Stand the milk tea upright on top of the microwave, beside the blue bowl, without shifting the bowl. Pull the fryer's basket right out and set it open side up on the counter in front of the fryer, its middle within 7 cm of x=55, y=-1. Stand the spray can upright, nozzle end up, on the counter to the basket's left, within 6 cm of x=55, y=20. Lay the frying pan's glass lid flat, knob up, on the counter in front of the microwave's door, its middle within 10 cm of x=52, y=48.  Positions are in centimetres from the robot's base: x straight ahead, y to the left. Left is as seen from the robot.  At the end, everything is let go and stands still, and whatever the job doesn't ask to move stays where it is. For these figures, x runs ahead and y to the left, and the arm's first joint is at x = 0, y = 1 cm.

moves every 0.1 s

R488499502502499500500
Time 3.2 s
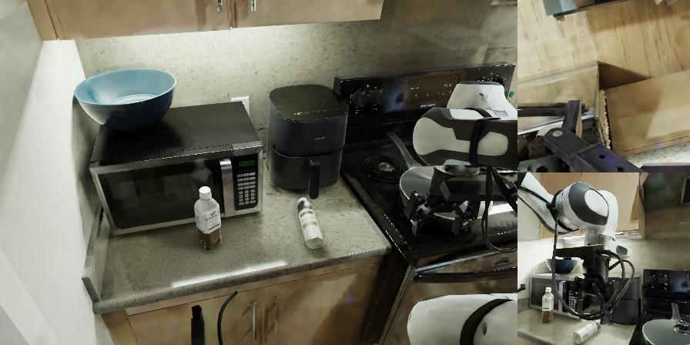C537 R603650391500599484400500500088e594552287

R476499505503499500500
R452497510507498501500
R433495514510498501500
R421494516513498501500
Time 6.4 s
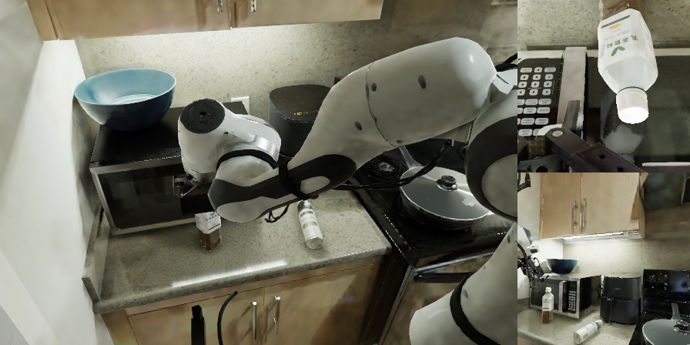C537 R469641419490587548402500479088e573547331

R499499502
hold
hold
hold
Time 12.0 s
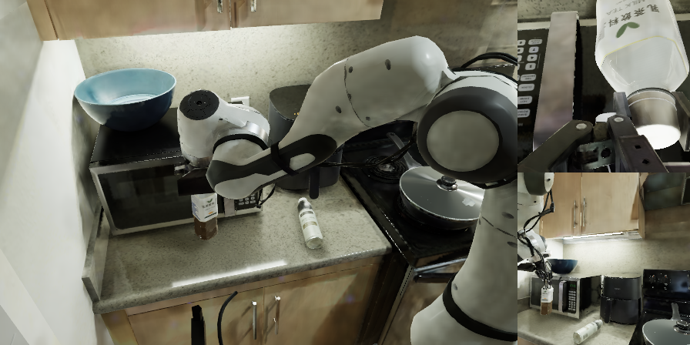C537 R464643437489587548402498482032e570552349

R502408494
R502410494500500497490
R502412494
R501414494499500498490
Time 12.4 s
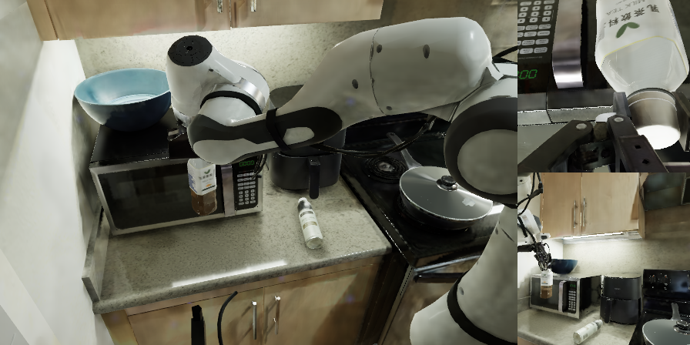C537 R465617435491586550401499484032e572549339

R500415495
R499416495498500498490
R498423500
R497430506497499499490
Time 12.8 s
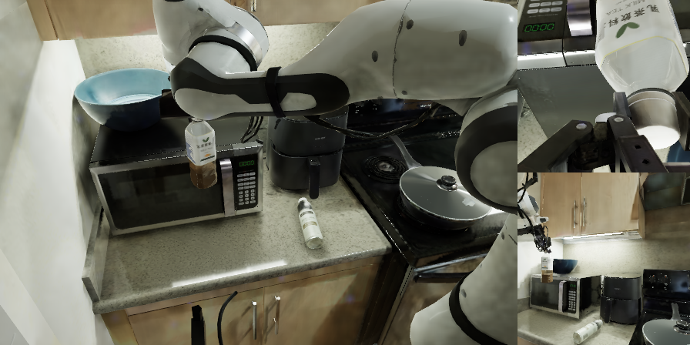C537 R467593434493585552401500487032e572548335

R498444519497499500490
R498456531496499500490
R499472549496500500490
R499484562496500499490
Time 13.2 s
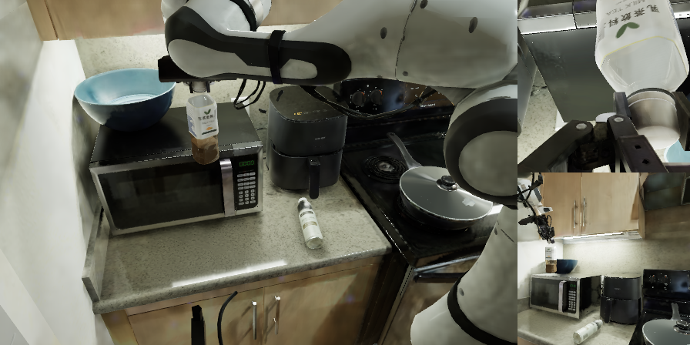C537 R469579440494585552401500489032e571550341

R500493570496500499490
R500499573496500500490
R499501572496500500490
R500500569496500500490
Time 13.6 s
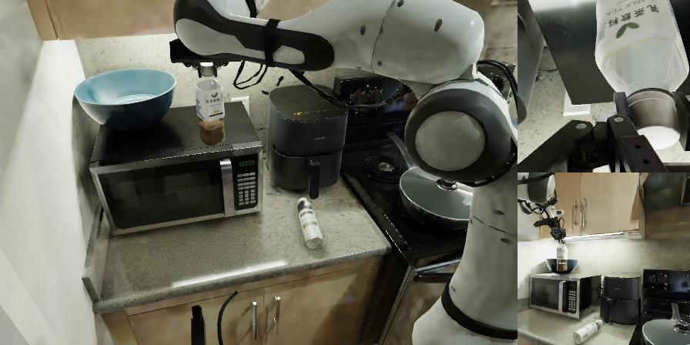C537 R471578460496585552400500491032e566556355

R499503557496500500490
R498507547496499500490
R497514533497499500490
R498518523
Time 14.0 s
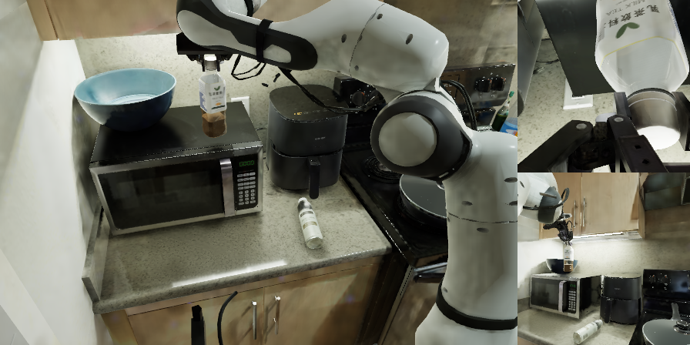C537 R471581472495586550400499492032e560564365

R499521514
R499521510
R500519508
R502519507
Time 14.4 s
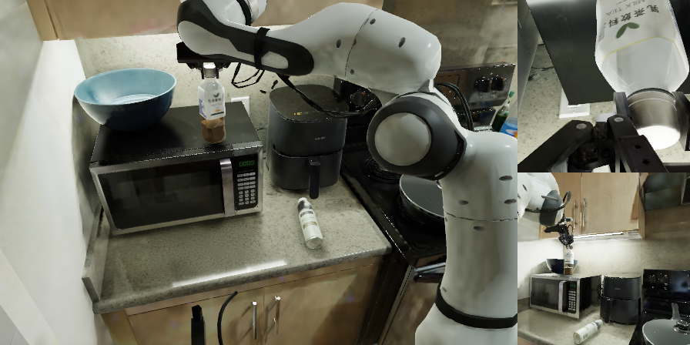C537 R470586473495587549400500491032e560565366

R504514506
R505508504
R506503503
R506500502
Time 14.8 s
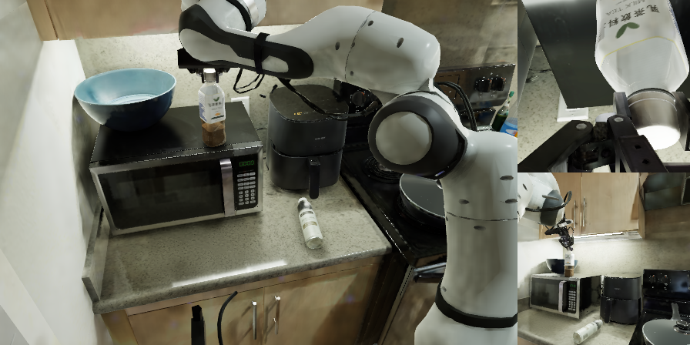C537 R470589474495587549400500491032e561565366

R505500502
R504501502
R502501501
hold
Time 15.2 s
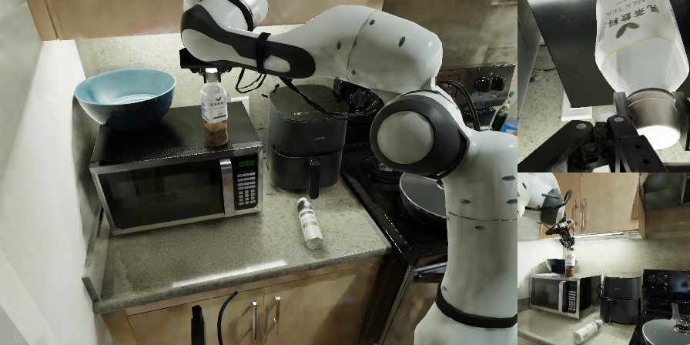C537 R471589475496587549400500491032e561565366

hold
hold
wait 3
R500500500500500500540
R500500500500500500540
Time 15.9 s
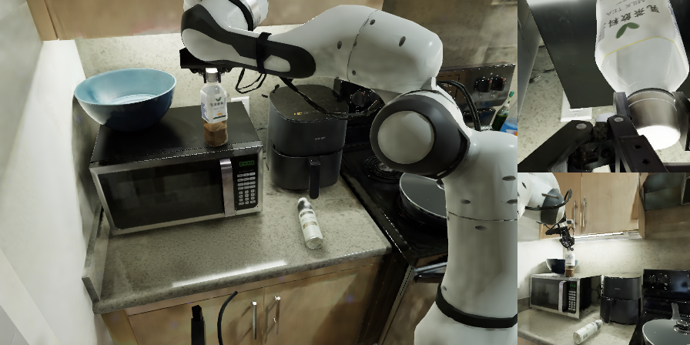C537 R471589475496587549400500491036e562565366

R500500500500500500540
R500500500500500500540
R501500488498500500538
R502500476496500500529
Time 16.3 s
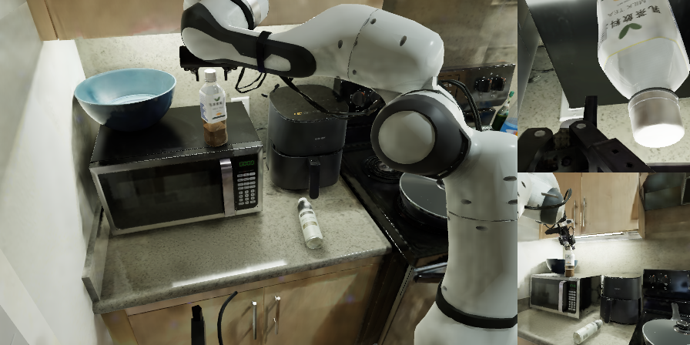C537 R471588473495587549400499491073e562564365

R507502459493499500520
R513503447490498500510
R522514446487497500500
R529524451485495499500
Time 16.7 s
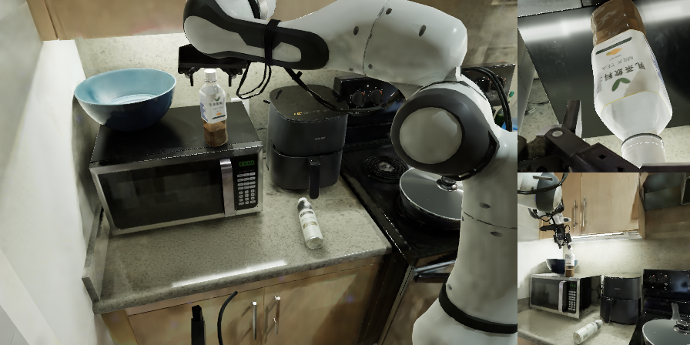C537 R473590460491592538401495490088e567558359

R538541463483493498500
R542554474481491499500
R544564482479490499500
R545568486477488500500
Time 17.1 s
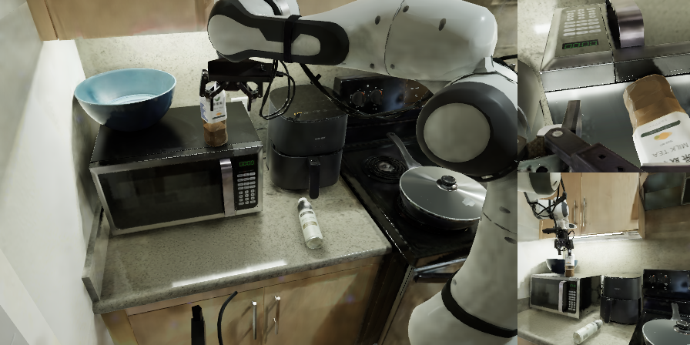C537 R483602453490597520401493486088e573553354

R543569487477488500500
R542568486476487501500
R541566486476488501500
R539566486476488502500
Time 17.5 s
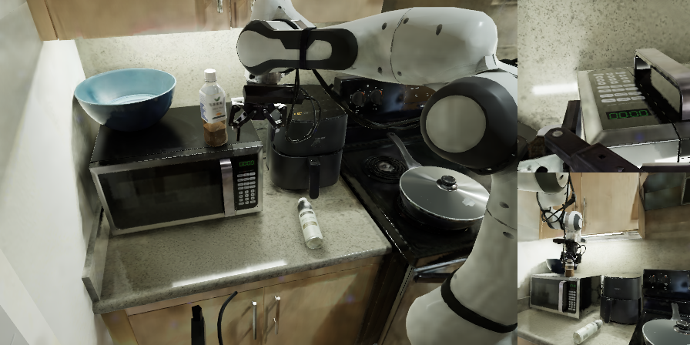C537 R499623451489599496403488481088e578554357

R539565488478489503500
R539564490479490503500
R540563492482493504500
R540561494483494504500
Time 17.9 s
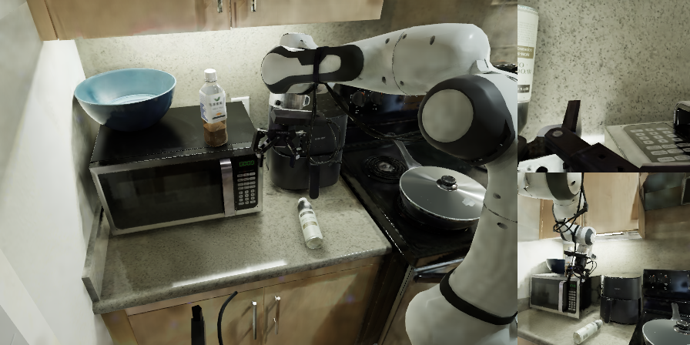C537 R515647448488596473404482479088e583558365

R541560496486496505500
R541560498488498506500
R541559501491500506500
R541558504493502506500
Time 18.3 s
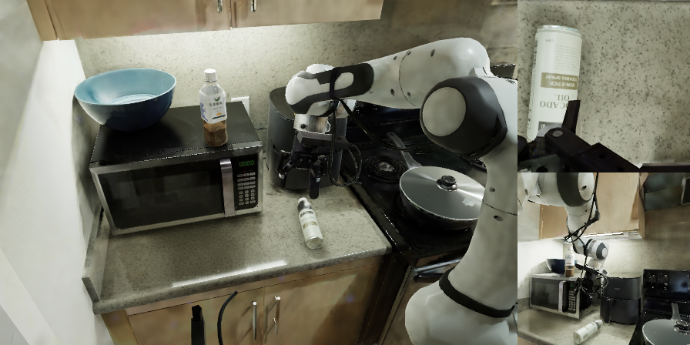C537 R532665448484591462404476483088e589562371

R536553505495503506500
R532548506497503506500
R524539506499503506500
R518532506500502505500
